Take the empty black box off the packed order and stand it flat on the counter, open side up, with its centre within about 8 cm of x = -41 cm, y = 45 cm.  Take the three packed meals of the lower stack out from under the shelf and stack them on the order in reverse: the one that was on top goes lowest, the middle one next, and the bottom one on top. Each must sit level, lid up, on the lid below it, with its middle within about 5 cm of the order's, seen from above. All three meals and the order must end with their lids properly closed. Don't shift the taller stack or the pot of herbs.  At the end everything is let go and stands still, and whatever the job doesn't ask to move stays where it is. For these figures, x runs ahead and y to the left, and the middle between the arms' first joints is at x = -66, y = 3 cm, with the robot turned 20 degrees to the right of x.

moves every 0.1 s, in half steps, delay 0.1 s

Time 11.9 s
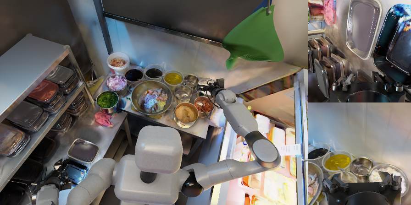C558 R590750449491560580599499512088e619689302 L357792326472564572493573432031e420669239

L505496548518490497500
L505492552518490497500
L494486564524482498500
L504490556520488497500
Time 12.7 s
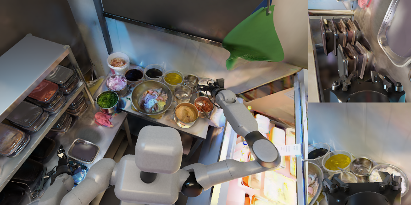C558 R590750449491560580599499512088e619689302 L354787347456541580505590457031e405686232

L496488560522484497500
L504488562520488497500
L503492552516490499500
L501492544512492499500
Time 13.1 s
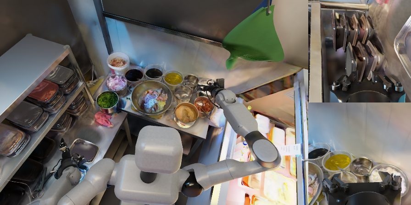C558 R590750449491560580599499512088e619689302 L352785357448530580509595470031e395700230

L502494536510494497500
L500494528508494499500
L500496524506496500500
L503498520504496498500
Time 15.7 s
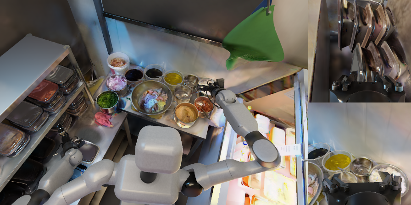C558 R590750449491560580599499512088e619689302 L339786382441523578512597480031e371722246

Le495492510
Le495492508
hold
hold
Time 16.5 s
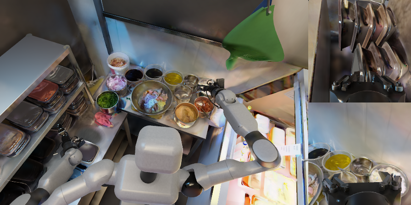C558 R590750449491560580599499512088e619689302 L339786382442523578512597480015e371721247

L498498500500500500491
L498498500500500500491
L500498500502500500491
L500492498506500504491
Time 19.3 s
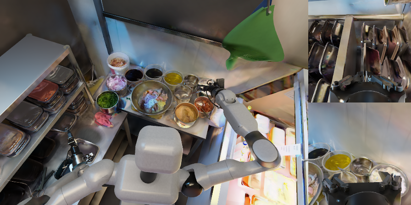C558 R590750449491560580599499512088e619689302 L362776369451493587495600505007e374719244

L554514447498508500494
L548516447498506500494
L548520447496506498494e530494464
L548522443496506498494e541498451
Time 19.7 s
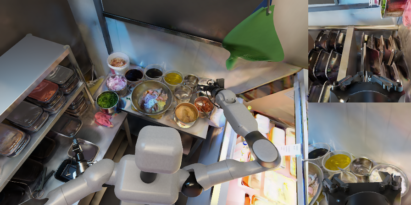C558 R590750449491560580599499512088e619689302 L373777360457493590494600505006e376715242

L540522443498504498494
L540524444498504498494
L542530443496504498494e541506457
L540532444496504498494e554508443
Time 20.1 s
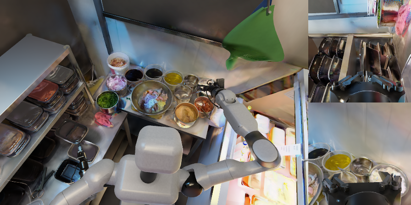C558 R590750449491560580599499512088e619689302 L382779351461493592495600506007e380714237

L534532444498502498494
L538534444498504498494
L538536446496504496494e553508455
L533536450e568510444
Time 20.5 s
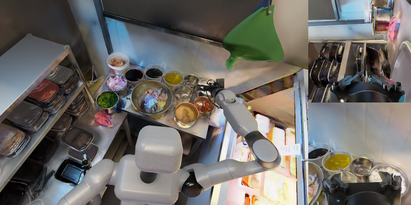C558 R590750449491560580599499512088e619689302 L392786339466494594496600505007e388716228

L523534455498498500494
L522530465498502500494
L518524473e552506465
L514520477e567504458
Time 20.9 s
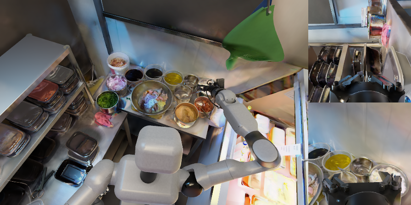C558 R590750449491560580599499512088e619689302 L398791332469495595496600504007e397719221

L499510484
L498514494
L500518498e529512484
L500520498e535514480
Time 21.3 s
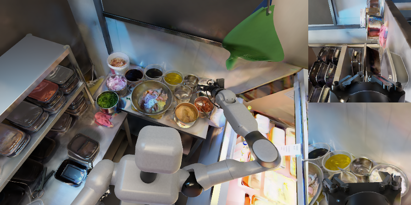C558 R590750449491560580599499512088e619689302 L400794330468495595496600504007e404721217

L494516498
L496516498
L498518498
L498516496e517506491
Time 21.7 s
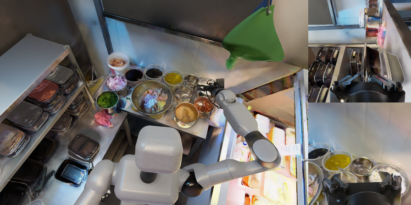C558 R590750449491560580599499512088e619689302 L399796330468494595496600504006e408724214

L498512496e516500493
L498508496
L498506496
L498506496
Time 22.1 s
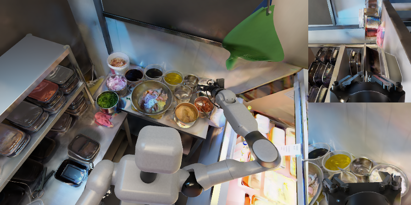C558 R590750449491560580599499512088e619689302 L399797330468495595496600504006e409725213

L498506496
L498506496
L500504498
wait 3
L500500500500502498526
L500500500500502498526
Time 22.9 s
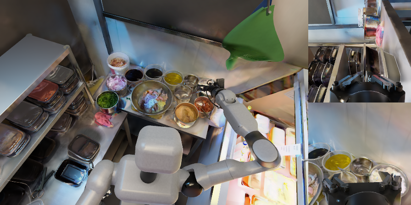C558 R590750449491560580599499512088e619689302 L399798330468495595496600504006e410725213

L500500500500502500521
L500498502500500502506
hold
hold
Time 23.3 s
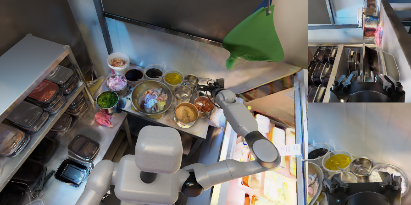C558 R590750449491560580599499512088e619689302 L399798329468496595497600503031e410725213

hold
L512498473
L526498446
L522508445
L489500461492500497500e520458499
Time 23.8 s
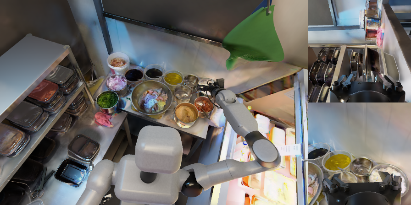C558 R590750449491560580599499512088e619689302 L402797324468495595496600504031e411721213

L462486469490502497500e507436511
L439478484490502499500
L434478500490504499500
L447482507492504499500
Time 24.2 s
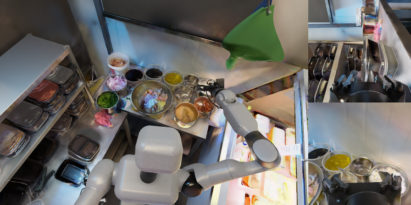C558 R590750449491560580599499512088e619689302 L394795319469501595499600498031e412711215

L447486513492504499500e493462518
L438490522490504499500e493468516
L432488526492504501500
L436492528492504499500
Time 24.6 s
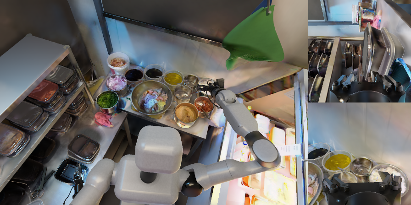C558 R590750449491560580599499512088e619689302 L382793322471507596500600492031e408703219

L436496530492504499500
L434496532492506499500
L457498521494504502500
L456500523494504502500
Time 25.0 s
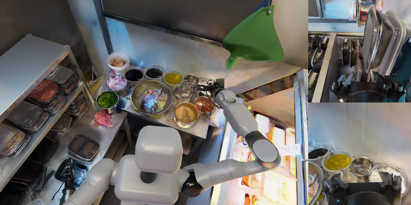C558 R590750449491560580599499512088e619689302 L370792328474512596502599488031e403700224

L446502530492502499500
L437500540492504501500
L460500525494504502500
L464500532496504500500
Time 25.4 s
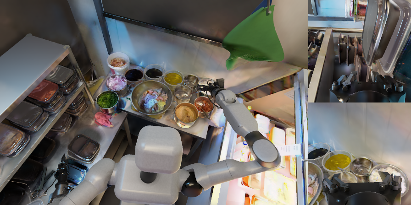C558 R590750449491560580599499512088e619689302 L360792335476517596502599483031e397698228

L455504543494502498500e477506515
L450502557492504499500e471508518
L468498536
L477498541498502502500
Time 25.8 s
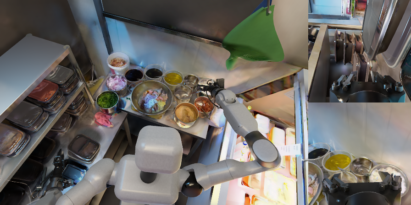C558 R590750449491560580599499512088e619689302 L352793342478522595503598479031e393699231

L474506554494502500500
L476502567494504500500
L481500547
L486502537
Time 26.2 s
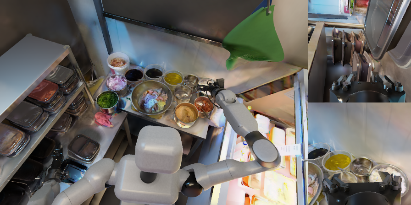C558 R590750449491560580599499512088e619689302 L347794353480525595503597475031e387701236

L486504535498502500500
L490502535
L490502527
L493502522498500500500
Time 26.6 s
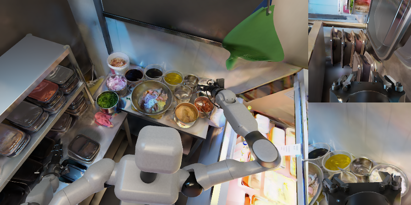C558 R590750449491560580599499512088e619689302 L345794360481526595503597474031e383702239

L493502518
L493500516
L493502514
L493502514
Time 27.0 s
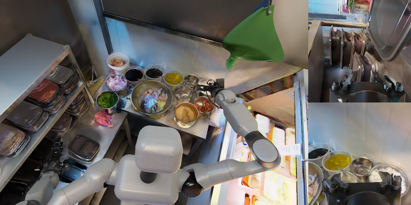C558 R590750449491560580599499512088e619689302 L344795364481527595504596474031e381703240

L493502514498500502500
L493502510
L496500504
L496502500
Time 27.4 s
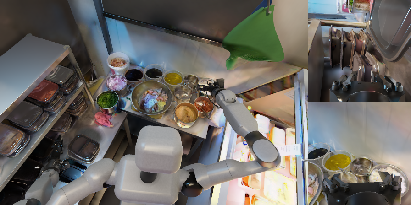C558 R590750449491560580599499512088e619689302 L344795366482527595503596473031e380704241

hold
hold
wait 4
L490508525
L483514549
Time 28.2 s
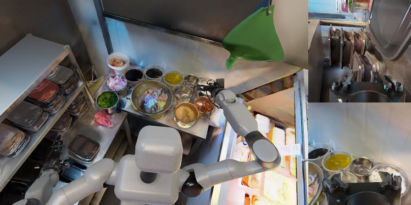C558 R590750449491560580599499512088e619689302 L343795367481528594503596473031e379705242

L484512559
L490506535
L492504528
L490504527
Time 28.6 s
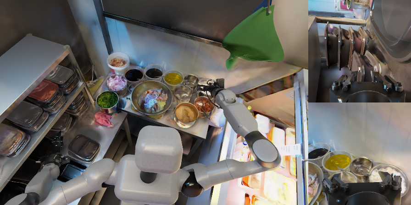C558 R590750449491560580599499512088e619689302 L340798375481527594503596473031e375709246

L494502532
L494502524
L495502520
L495502518
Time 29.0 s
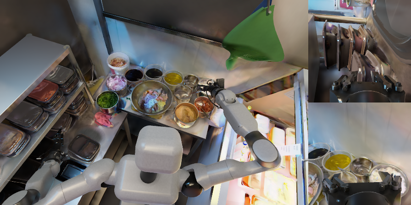C558 R590750449491560580599499512088e619689302 L339799380481528594503596472031e372711250

L495500516
L497500516
L495500516
L497500512
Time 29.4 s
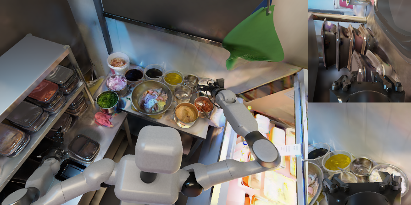C558 R590750449491560580599499512088e619689302 L338800383481528594503596472031e370712251

L498498506
hold
hold
hold
L500498500500500500468
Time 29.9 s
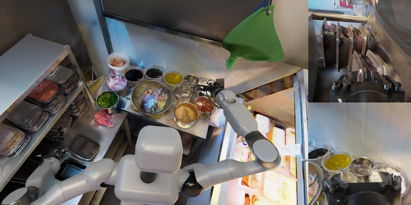C558 R590750449491560580599499512088e619689302 L337800384481527594503596473031e370713252

L500500500500500500468
L500500500500500500479
L500498500500500500481
L500498500500500500481
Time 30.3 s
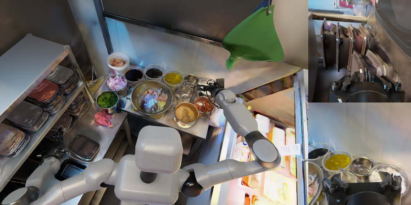C558 R590750449491560580599499512088e619689302 L337800384481528594503596472019e370713252

L500498500500500500481
L500488498508498501490
L502478496514498501490
L503470492522496503489
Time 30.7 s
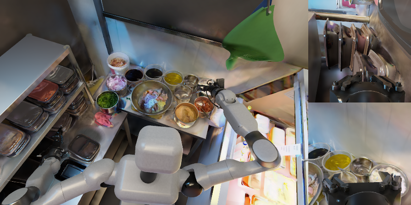C558 R590750449491560580599499512088e619689302 L337798384481524595503597476010e370714252

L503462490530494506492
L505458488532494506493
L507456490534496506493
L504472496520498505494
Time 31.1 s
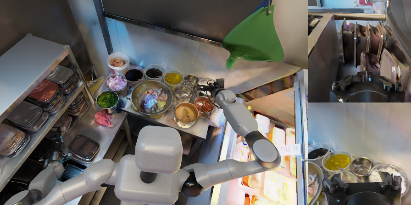C558 R590750449491560580599499512088e619689302 L338788382476502597499600497006e370718250

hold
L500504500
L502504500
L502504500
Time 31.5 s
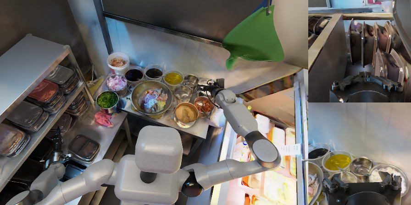C558 R590750449491560580599499512088e619689302 L338786381476497597497600503000e369720250

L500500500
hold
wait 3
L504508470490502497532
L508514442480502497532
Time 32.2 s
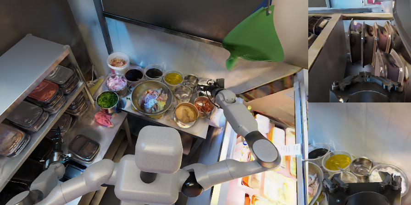C558 R590750449491560580599499512088e619689302 L338786381476498597497600501003e370719249

L504512436478500497526
L509512452482502497508
L510514463484504497500
L508514468486504497500
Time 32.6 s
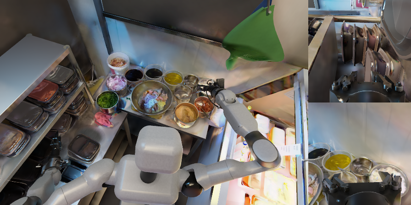C558 R590750449491560580599499512088e619689302 L340790370478512597500599487031e376710244

L506510474488504497500
L503506482492502499500
L505508490494502500500
L510510495494502498500
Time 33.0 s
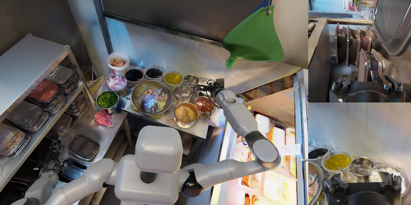C558 R590750449491560580599499512088e619689302 L341792366480520596501598480031e379705243

L510510497492502497500
L510510497492500497500
L508510497494500500500
L508508497494502500500
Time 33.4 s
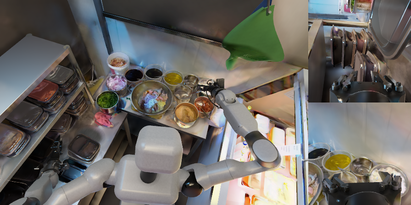C558 R590750449491560580599499512088e619689302 L343794365482525595502597475031e379703243

L504504498
L500500498
hold
hold
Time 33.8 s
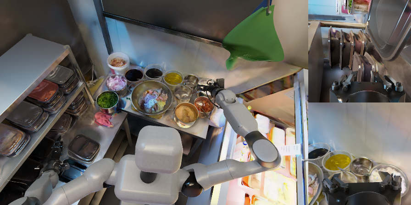C558 R590750449491560580599499512088e619689302 L344795365483527595502596473031e379703244

hold
L492508528
L485514551
L488512561
L492504538
L492504530
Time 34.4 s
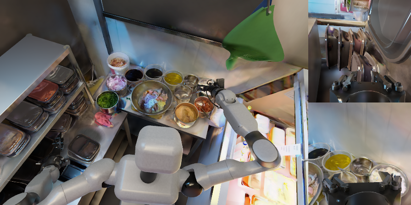C558 R590750449491560580599499512088e619689302 L342798373483527595503596473031e375706247

L490504531
L492504534
L494502528
L495502522
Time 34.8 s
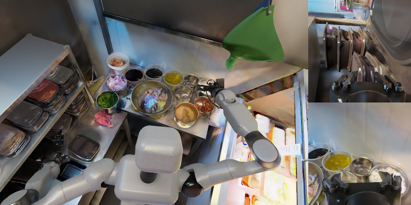C558 R590750449491560580599499512088e619689302 L340799377483527595503596473031e372708250

L495502520
L495502518
L495502518
L495502518
